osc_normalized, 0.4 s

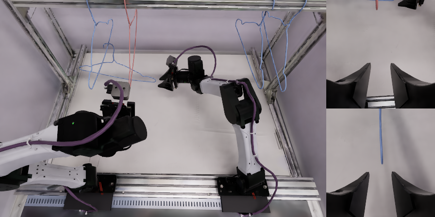R 470 35 90, 15 97 -21, 99 -15 1, 40. L 168 141 304, 87 -5 -50, -7 -100 -2, 35. Camera -115 14 853, 49 1 -87, 2 -100 0

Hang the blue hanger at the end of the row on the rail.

[0.030, 0.177, -0.048, 0.000, -0.003, -0.005, 0.07, 0.000, 0.000, 0.000, 0.000, 0.000, 0.000, 0.18]
